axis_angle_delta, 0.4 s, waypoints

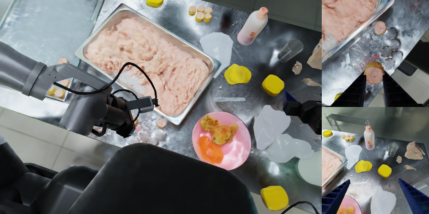R 444 -327 276, 80 20 -57, 24 -97 0, 103. L 244 138 122, 15 -21 -96, -82 -58 0, 32. Camera 133 -2 807, 27 9 -96, 31 -95 0

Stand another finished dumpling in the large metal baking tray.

left position: 2.5 11.7 1.3; rotation: 0.00 0.00 1.00 26.1; gripper: 3.0
